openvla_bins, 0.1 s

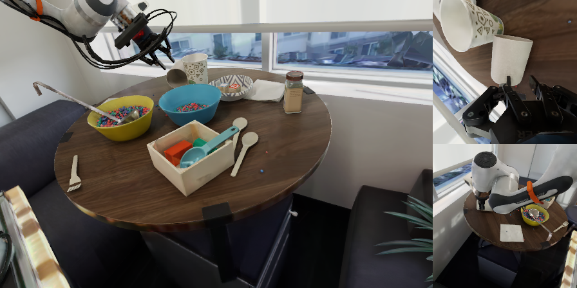R -181 -302 901, 61 60 52, -79 50 35, 41. Camera 354, -11 -79 -60

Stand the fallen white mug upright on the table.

129 128 127 133 127 130 212
